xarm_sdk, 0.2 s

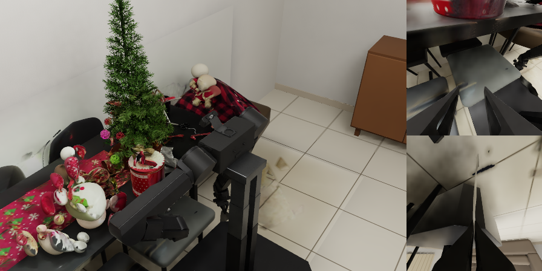R 317 -303 267, -35 16 -92, -43 -90 1, 2. L 238 269 688, 78 -37 -50, -42 -91 1, 47. Base. Camera -715 1193 2069, 52 -64 -56, -78 -63 0
right.set_servo_cartesian([316.9, -303.2, 267.2, 179.2, 22.7, -26.0])
right.set_gripper_position(19)
left.set_servo_cartesian([237.8, 268.9, 688.3, 179.2, -60.0, -24.3])
left.set_gripper_position(396)
base.move(0.0, 0.0, 0.0)

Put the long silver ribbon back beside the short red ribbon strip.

right.set_servo_cartesian([307.3, -311.9, 265.8, 178.4, 23.4, -26.8])
right.set_gripper_position(0)
left.set_servo_cartesian([237.8, 268.9, 688.1, 179.0, -60.0, -24.2])
left.set_gripper_position(399)
